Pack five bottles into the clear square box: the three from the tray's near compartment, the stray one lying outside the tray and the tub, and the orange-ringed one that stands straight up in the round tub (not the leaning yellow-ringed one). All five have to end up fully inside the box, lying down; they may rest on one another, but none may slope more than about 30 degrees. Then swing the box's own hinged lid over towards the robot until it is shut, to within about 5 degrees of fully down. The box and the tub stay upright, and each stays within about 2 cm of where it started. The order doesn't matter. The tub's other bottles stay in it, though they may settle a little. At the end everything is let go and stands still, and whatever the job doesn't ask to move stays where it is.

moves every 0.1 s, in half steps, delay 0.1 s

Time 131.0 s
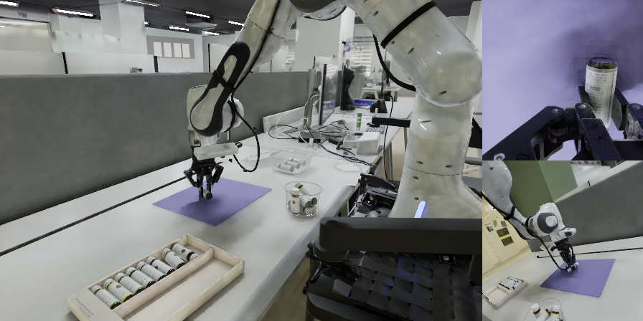C517 R467601485502600500414501449023e544459440

R525352518
R543362530
R541408525
R532450516
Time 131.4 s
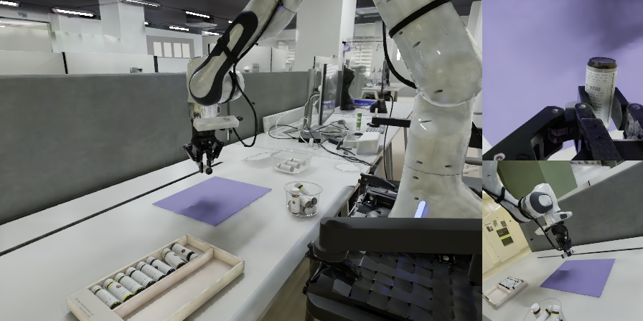C517 R470580489501600500413501451023e551450437

R517484505
R505502498
R500504500
R495500502
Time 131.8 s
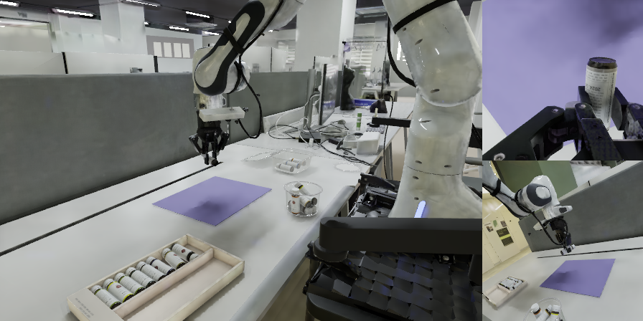C517 R473579489502600499413502450023e555446437

R492498503
R491498505
R492498503
R495498502
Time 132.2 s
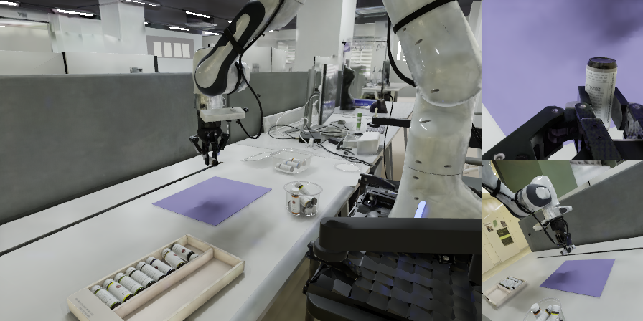C517 R472578489501600500414501449023e555446437

hold
hold
hold
hold
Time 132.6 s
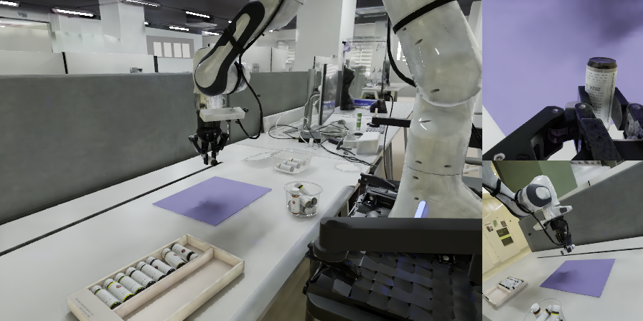C517 R472578489501600500414500449023e555446437

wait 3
R503500508e503500503
R516500533500498500490e506502511
R535498570500494500490e513504525
R560498612500488500490e521506542
R584496651500484500490e528510556
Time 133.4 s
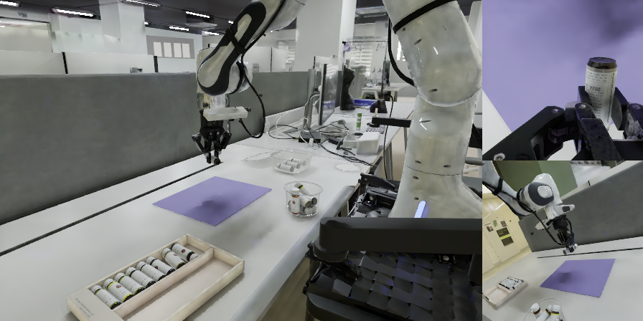C517 R477578497500600500415500447023e557446440

R609496679500482500490e535516568
R631498694500480500490e540520577
R651502698498478499490e545526581
R668506693496476498490e549530583
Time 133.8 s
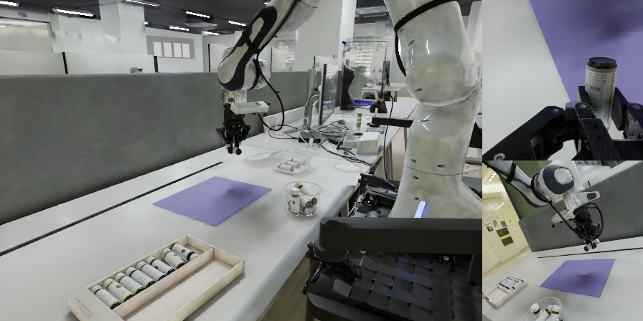C517 R497576525499600502421500439023e564447449

R680508682497474497490e554532581
R684508667495474496490e556534577
R681508646495476496490e557532569
R669508623495478498490e554532561
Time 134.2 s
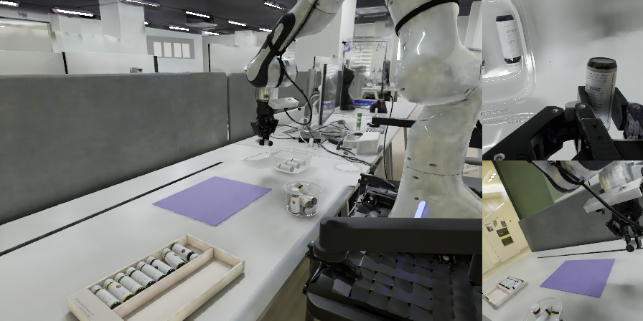C517 R528575551499600502429501430024e574449458

R646508600496480498490e547530552
R614508574496484498490e537526540
R570510549496488498490e521522531
R528510526496492498490e506520522
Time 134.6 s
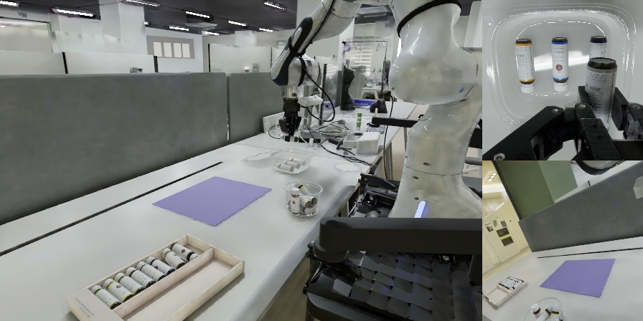C517 R551575564499600502434501425024e582451464

R499510513495496498490
R487508505495498498490
R487508505
R489508506
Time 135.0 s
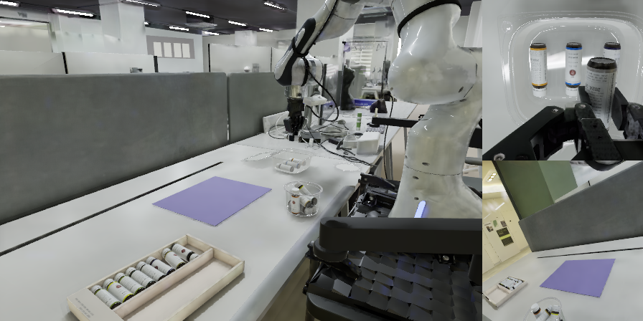C517 R552575565499600501436500424024e583451465

R491508505
R493508506
R495506507
R498504504
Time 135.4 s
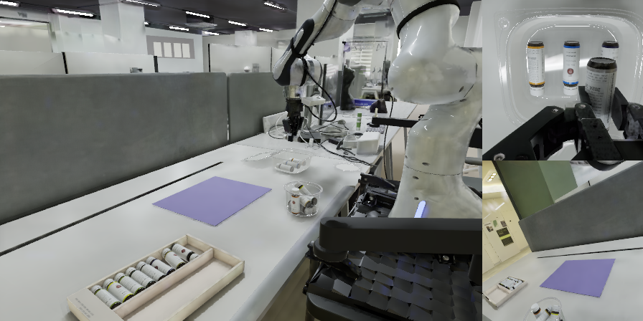C517 R550576566500600499436499423024e583453466

hold
R504498500
R504498500
R504498500
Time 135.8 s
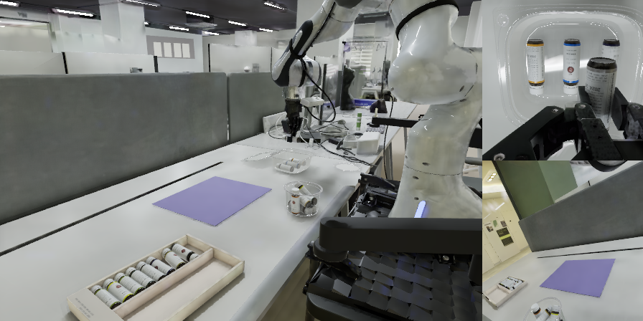C517 R550577566500600499436499423024e582453467

R503498497
hold
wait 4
R496528494
R491556491
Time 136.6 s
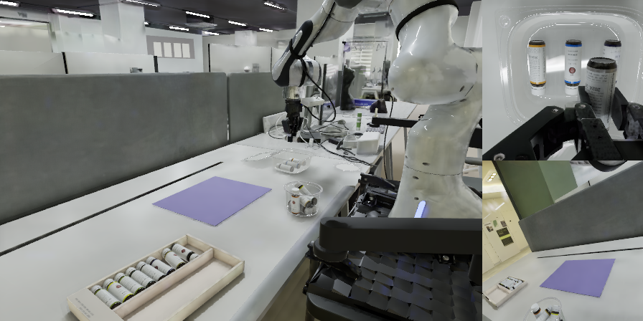C517 R551577566500600499436500423024e582454467

R491558491
R488574497
R488574503
R489572506
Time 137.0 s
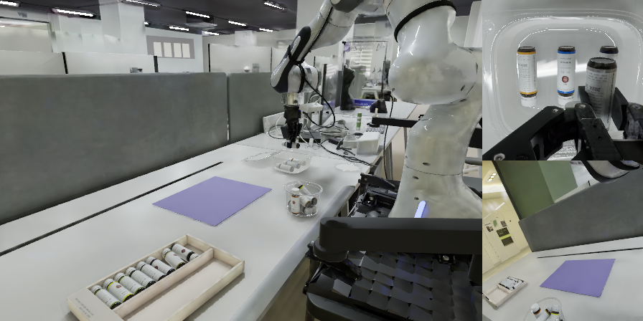C517 R549585564501600498436499423024e581457469

R492554508
R493546510
R494538513505498502490
R494536513505498502490
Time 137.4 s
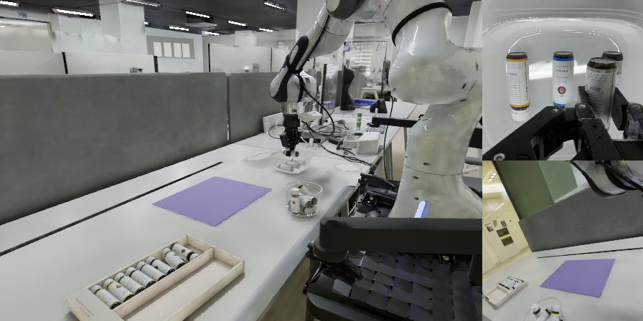C517 R549592563501600498436499423024e579460471

R494534513
R493532512
R492530514
R492530514
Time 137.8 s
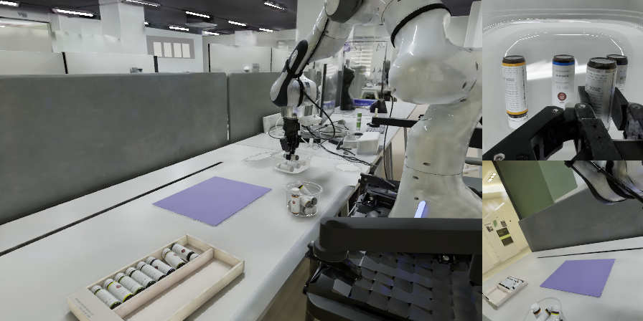C517 R549596563501600498436499423024e579462472

R492528514
R491524516
R493520516
R493514516
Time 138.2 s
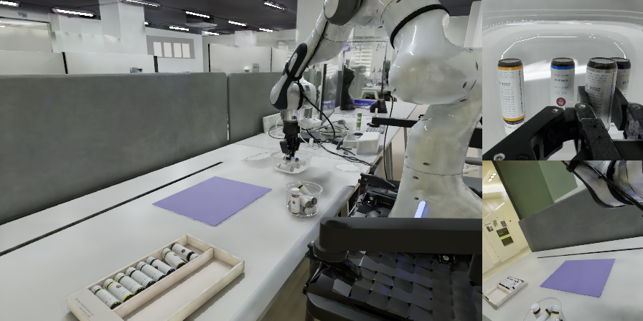C517 R549598562501600498436499423024e579463473

R493510516
R493510516
R494510515
R493510512
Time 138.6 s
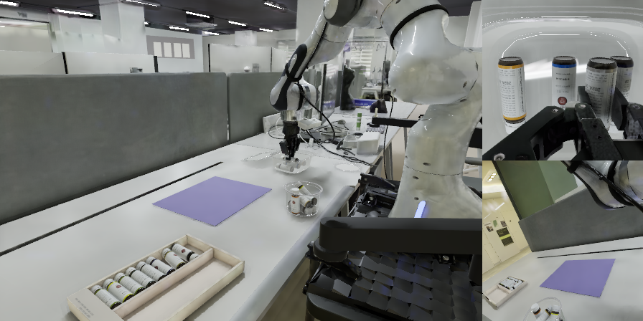C517 R549599564501600499436500423024e579464473

R495508507
R496504505
hold
hold
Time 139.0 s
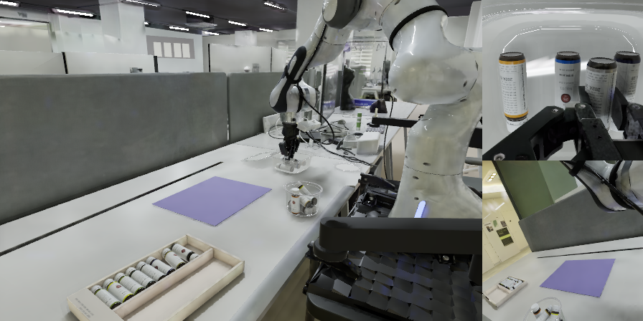C517 R548600565500600500436500423024e578465474

hold
hold
R503498497
R503498497
R503498497
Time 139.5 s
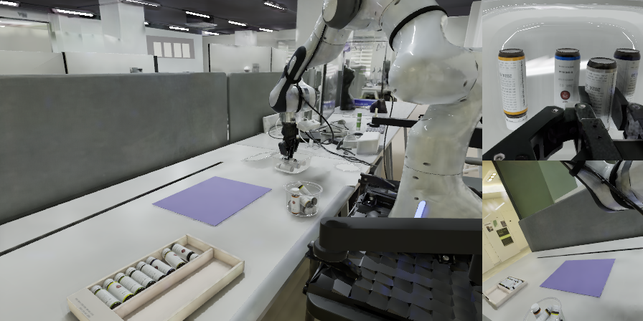C517 R548600565500600500436500423024e578465474

R503498497
R503498497
R503498497
R502498496
R502498496
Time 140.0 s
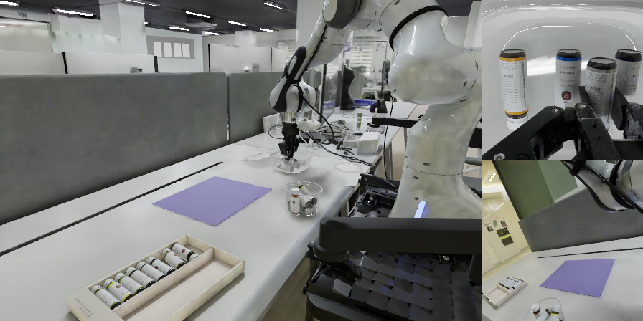C517 R548600565500600500436500423024e579465474

R500498496500500500514
R500498496500500500513
R502498496500500500513
R502498496500500500505
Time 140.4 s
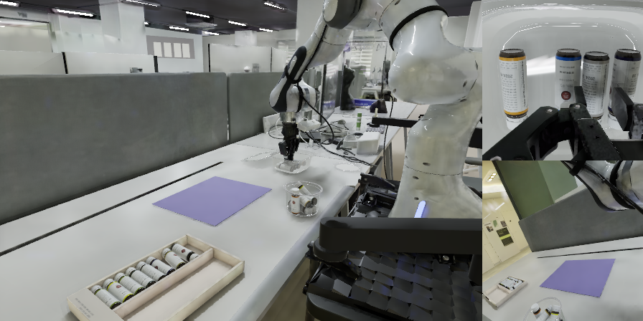C517 R548600565500600500436500423037e579465474

R502498496
R502498496
hold
hold
hold
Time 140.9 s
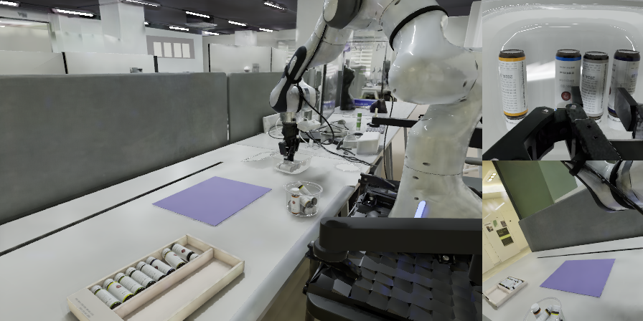C517 R548600564500600500436500423036e579465474

hold
hold
R502470501
R504438500
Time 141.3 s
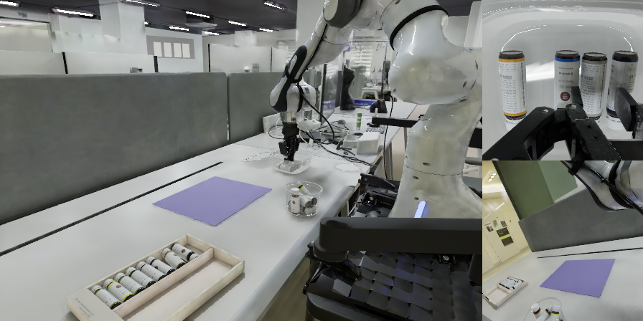C517 R548599564500600500436500423036e579463473

R508410497
R510394491
R514388484
R515390480
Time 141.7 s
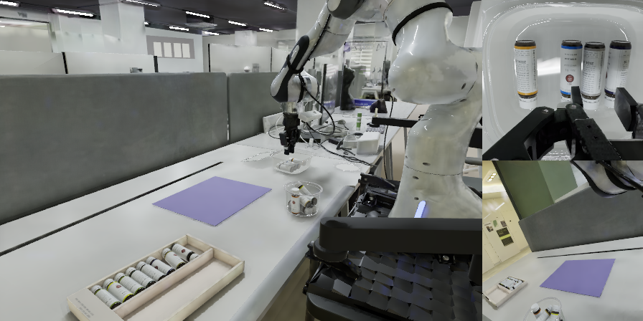C517 R549586566499600502436501423036e581457469

R513424482
R510458483
R508488486
R505506489
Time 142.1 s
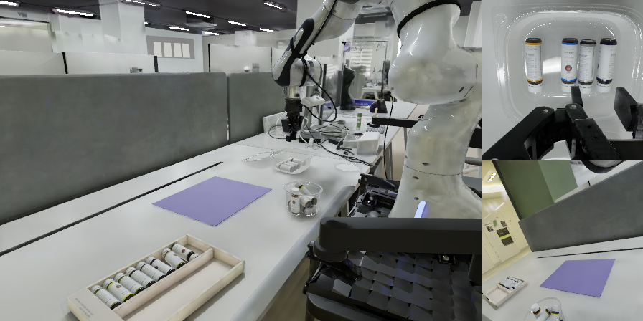C517 R550575564499600502436501423036e583451465

R503508493
R502506496
hold
hold
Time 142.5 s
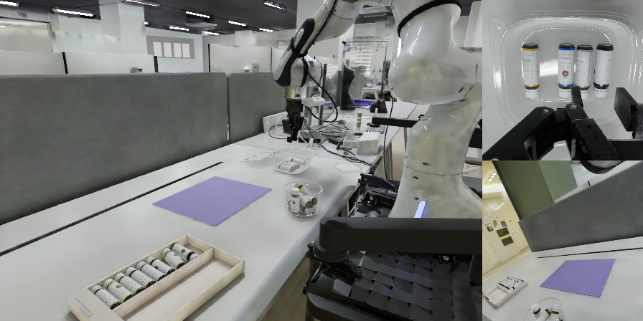C517 R550576563499600500436500423036e583451464

R500500504
R499500506
R499500508
R499500508
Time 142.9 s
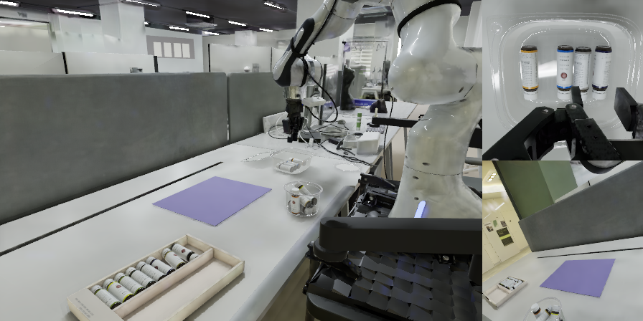C517 R550576563500600500436500423036e583451464

R499502506
R499504506
R500506504
R501504503
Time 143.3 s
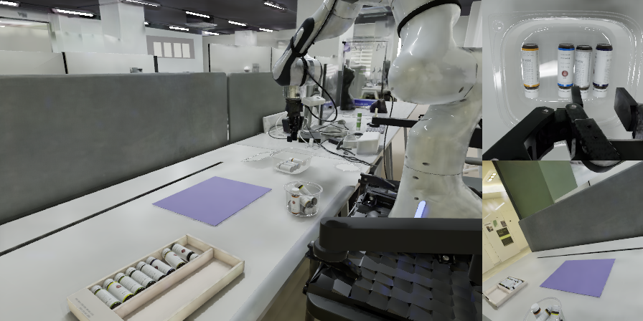C517 R550576563500600500436500423036e583451465

hold
hold
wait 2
R483502479497496497500e492496494
R435510419491478490500e476486476
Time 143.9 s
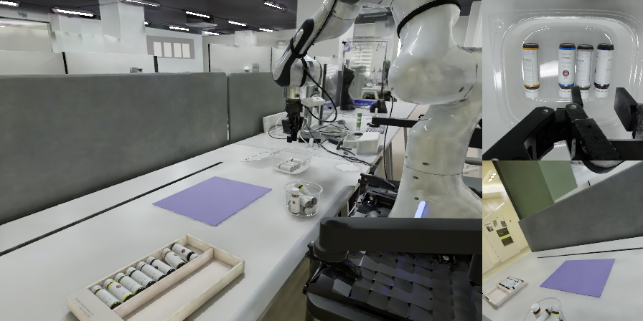C517 R550576563500600500437500423036e581451464

R374520326483454479500e450472450
R326528222476428465500e429454414
R363516262484442471500e442454419
R384504208487428461500e444440390
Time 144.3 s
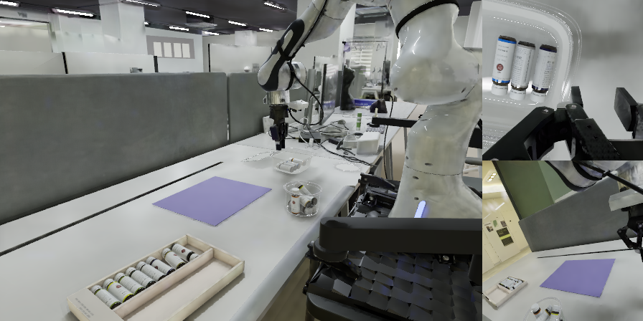C517 R528582536514599491462497408036e575450459

R452488297495452472500e475446414
R477484241496432459500e480436388
R506478201503410449500e485430362
R516480258505428459500e493440383
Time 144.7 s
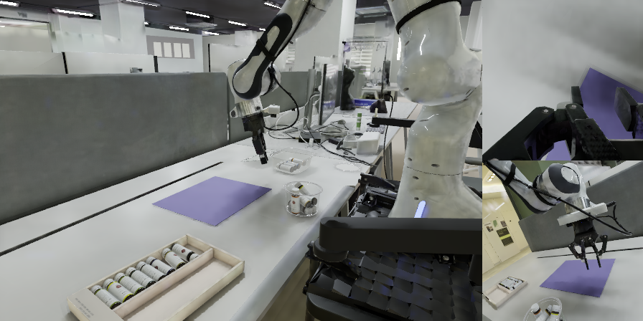C517 R519584501537593495498495400036e566445447

R538470250515418456500e501436365
R570460282522410455500e518438361
R591452309528404456500e533440361
R590450347531412464500e542446374
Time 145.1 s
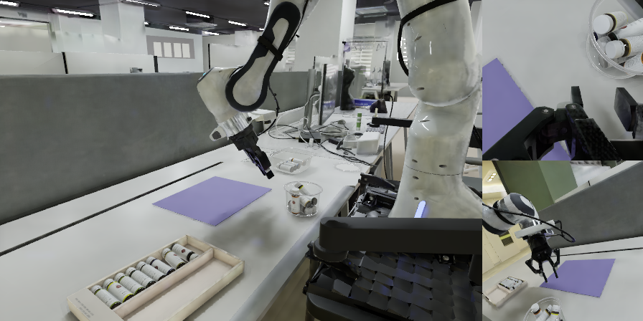C517 R522582465555580523544496410036e564439431

R574454402528436477500e547454403
R555464454519464491500e545466439
R537474490511486500500
R524484504505498504500
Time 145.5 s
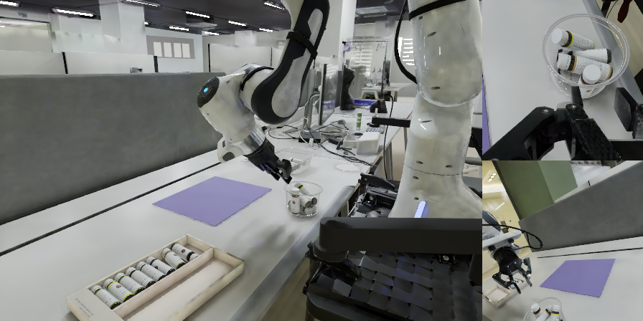C517 R529577452554570546567498426036e565435420

R518488504
R515492500
R514494498
R512494497
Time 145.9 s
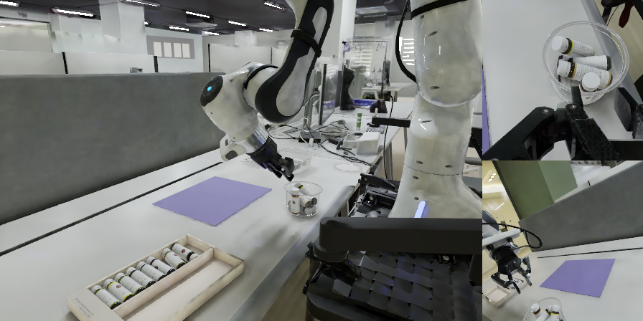C517 R531576453554570547567498426036e567434419

R508496497
R502500496
R500502496
R497504497
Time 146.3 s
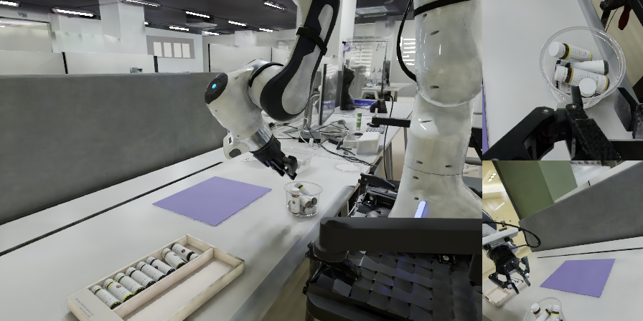C517 R532575453553571547567500426036e569433418

R497504497
R496504498
R498504499
R498504499
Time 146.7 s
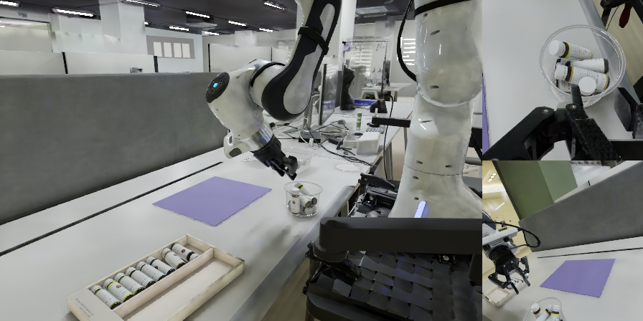C517 R532576453552571547567500425036e569433418

hold
R498504499
R498504499
R512524512501496498500
R525540522501492498500
R534552528501490498500
R537552530499490497500
R532546527498492499500
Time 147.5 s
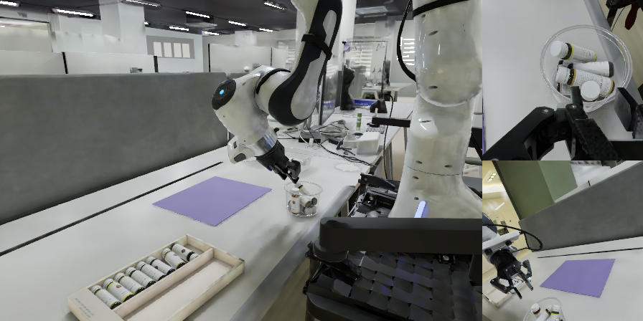C517 R535581456550571550570500428036e568434420

R523538523
R516530518
R512526516
R510522513
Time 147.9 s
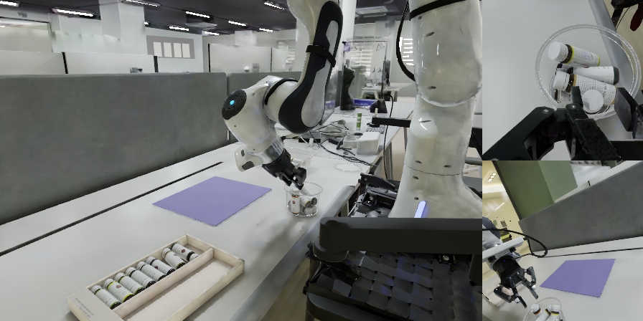C517 R538585458549571550571500430036e566435422

R510522513
R510522513
R510522513
R508518512
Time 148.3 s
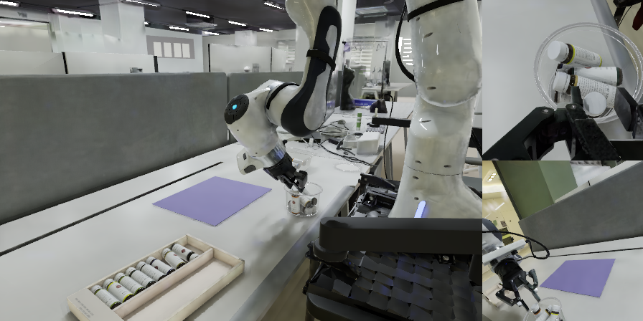C517 R539588459549571550571500430036e564436424

R507512510
R503508508
R501506507
R501504507
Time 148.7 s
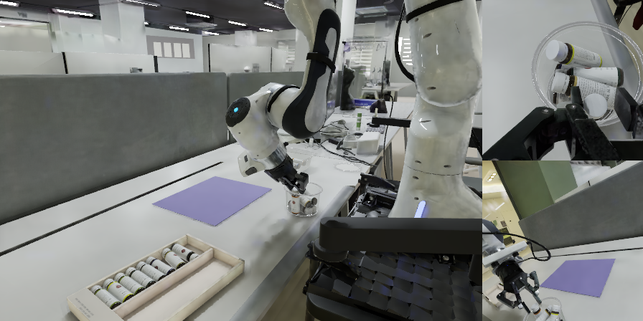C517 R540589460549571550571500430036e564437425

R501504507
R502504505
R501504503
hold
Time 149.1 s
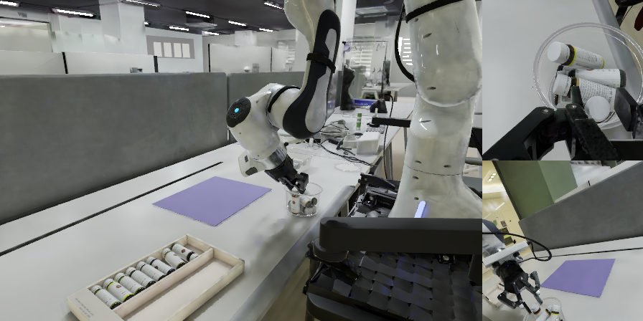C517 R540589461549571550571500430036e564437425

hold
hold
hold
hold
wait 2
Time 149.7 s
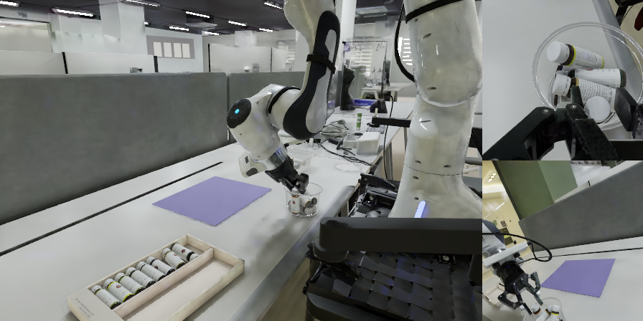C517 R540590460549571550571500430036e563437425

hold
R499498502500500500464
R499498502500500500464
R499498502500500500468
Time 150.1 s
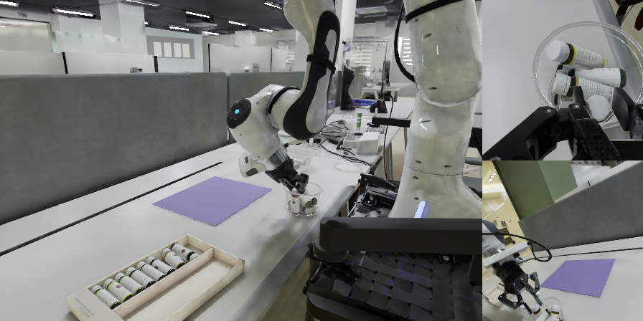C517 R540590460549571550571500430022e563437425

R499498502500500500478
R499498502500500500479
R499498502500500500479
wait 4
R500464500
R500430500
R500396500
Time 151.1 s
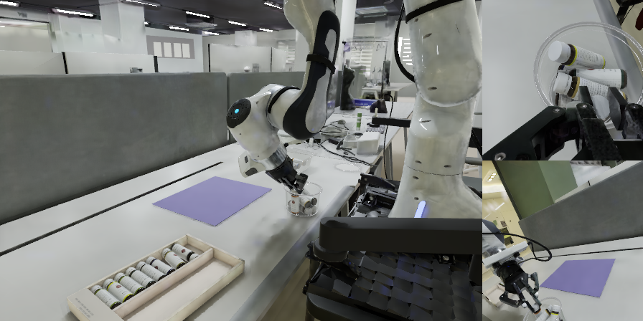C517 R539588461549571550571501430022e566435423

R506370496
R514358493
R520356489
R525394489
